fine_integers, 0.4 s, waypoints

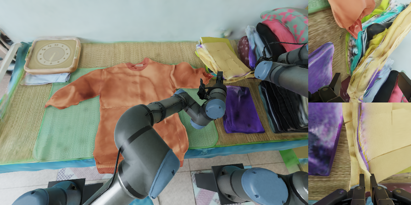R 560 -646 144, 41 7 -91, 90 14 42, 9. L 521 -437 127, 77 -50 -41, 55 18 82, 83. Camera 72 12 781, 45 -7 -89, -9 -100 4
56045,-64627,14404,18330,21529,4724,916,52126,-43730,12718,14929,13374,3448,8293

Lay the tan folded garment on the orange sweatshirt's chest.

56061,-64631,14428,18334,21532,4713,33,55610,-45787,11225,14985,13370,3450,5013
